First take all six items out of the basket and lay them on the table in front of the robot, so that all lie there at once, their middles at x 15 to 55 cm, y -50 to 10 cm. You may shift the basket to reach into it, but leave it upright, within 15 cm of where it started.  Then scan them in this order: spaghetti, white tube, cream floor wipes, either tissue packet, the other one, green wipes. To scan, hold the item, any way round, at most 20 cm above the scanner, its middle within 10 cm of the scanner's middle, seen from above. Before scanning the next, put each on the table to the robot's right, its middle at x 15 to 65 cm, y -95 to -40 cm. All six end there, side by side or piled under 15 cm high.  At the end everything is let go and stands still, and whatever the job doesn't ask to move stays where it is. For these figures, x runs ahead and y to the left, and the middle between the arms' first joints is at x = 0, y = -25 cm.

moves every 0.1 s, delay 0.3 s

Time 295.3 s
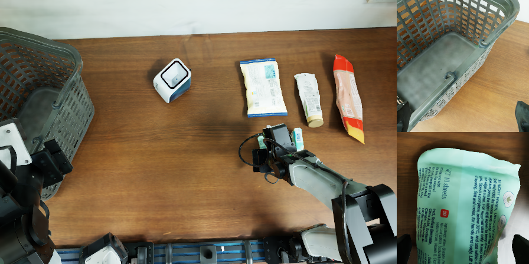C569 R555728317506593536599491507085 L417637295468561572591500541090

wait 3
R499487499
R498474499
R496452503
R493434512506500503500
R496422514510500505512
R501420511512500507512
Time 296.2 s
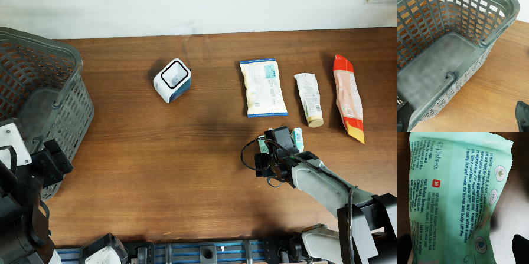C569 R557724311509595530599488507085 L417637295468561572591500541090

R510425504514499509506
R517430500514498510500
R515446499512497510500
R508458501510495509500
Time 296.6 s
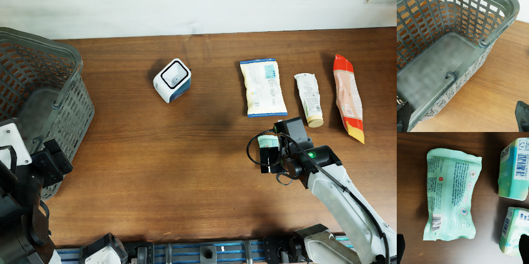C569 R560701311507593537599491505096 L417637295468561572591500541090

R500475504506494507500
R495483506505494505500
R493487507504495504500
R494487507504497503500
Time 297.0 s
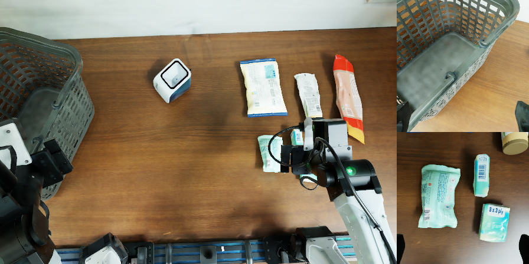C569 R566689308501589545600497504096 L417637295468561572591500541090

R495488507503498503500
R495488507503499503500
R496490506503499503500
R498494504
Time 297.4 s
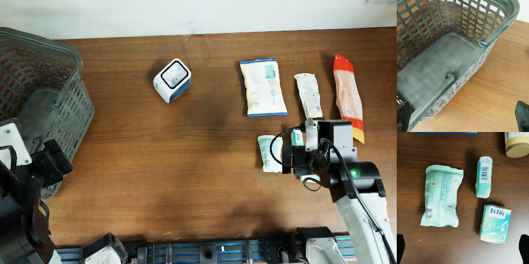C569 R566688308499589546600498506096 L417637295468561572591500541090

R499498502
R499499502
hold
hold
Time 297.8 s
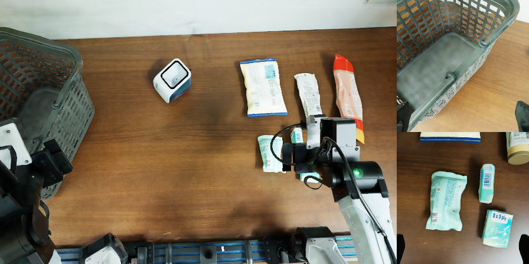C569 R565685310497588548600500507096 L417637295468561572591500541090

hold
hold
hold
hold
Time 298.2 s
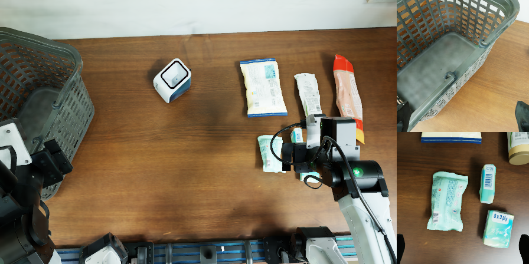C569 R565686310496588548600500507096 L417637295468561572591500541090

hold
hold
hold
hold
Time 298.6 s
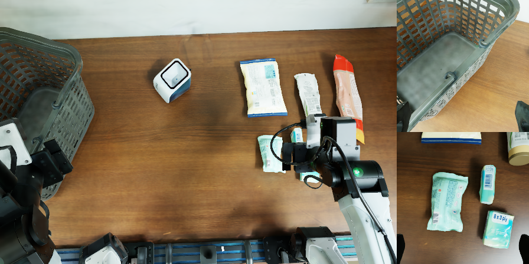C569 R565686310496588548600500507096 L417637295468561572591500541090

hold
hold
hold
hold
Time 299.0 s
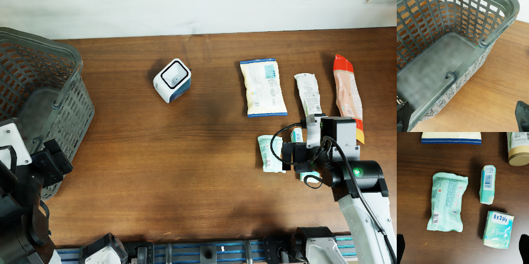C569 R565686310496588548600500507096 L417637295468561572591500541090

done
